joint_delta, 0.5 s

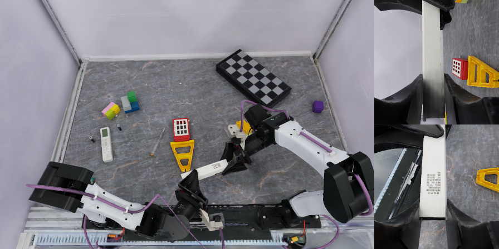R joints 26 79 50 -56 -71 -71, 130 -74 156, -39 87 -32, 92 33 -21, 29. L joints -105 79 24 35 -66 63, 95 10 167, 79 -60 -14, -20 -5 -98, 24. Camera -164 13 955, 49 3 -87, 0 -100 -3

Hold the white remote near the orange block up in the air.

R474502489494573498481 L494492477458412492495
